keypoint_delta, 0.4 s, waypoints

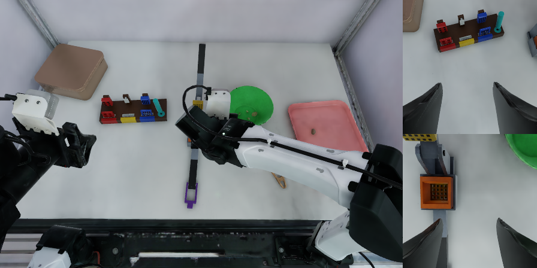R 44 612 298, 5 72 69, 100 -3 -5, 60. L -266 466 229, 18 42 89, 98 0 -20, 61. Camera 715, 1 90 44, 100 -2 0

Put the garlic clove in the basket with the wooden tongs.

R685503456450509463455514507 L500500500504500499496500501
